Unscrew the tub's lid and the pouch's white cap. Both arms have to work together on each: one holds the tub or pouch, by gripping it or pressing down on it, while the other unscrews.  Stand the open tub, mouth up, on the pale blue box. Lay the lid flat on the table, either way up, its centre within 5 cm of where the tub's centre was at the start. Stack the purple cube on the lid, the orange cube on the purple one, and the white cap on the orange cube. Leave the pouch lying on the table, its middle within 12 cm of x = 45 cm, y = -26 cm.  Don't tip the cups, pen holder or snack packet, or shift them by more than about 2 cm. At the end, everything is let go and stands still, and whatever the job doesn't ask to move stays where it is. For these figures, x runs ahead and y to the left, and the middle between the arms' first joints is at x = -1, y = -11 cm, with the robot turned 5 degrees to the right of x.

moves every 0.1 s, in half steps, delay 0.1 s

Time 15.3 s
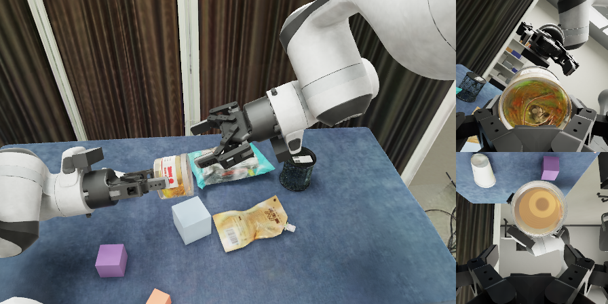C543 R484610372409538486515500401085e558514286 L476626368598486512502442419081e408529306

R443500507499508508500 L465494524508500463490
R449504506499506508500 L467498524508500467490
R455508509499506508500 L475504521507500475490
R462510512499506508500 L484508516506498483490
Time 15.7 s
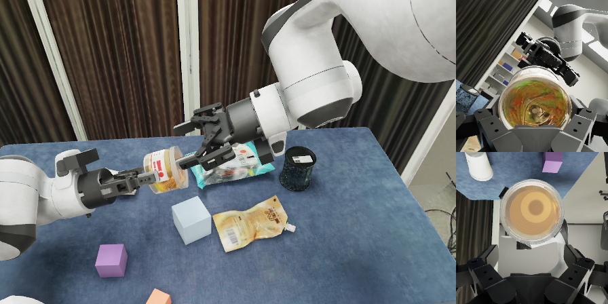C543 R476609371408537487514500401085e557514286 L472623370595473511494443418081e402534309

R468514514499506506500 L489510511506498487490
R470516515499506506500 L493510507505500491490
R472518517497506506500 L491508507505500491490
R470520517497506506500 L491508507505500493490
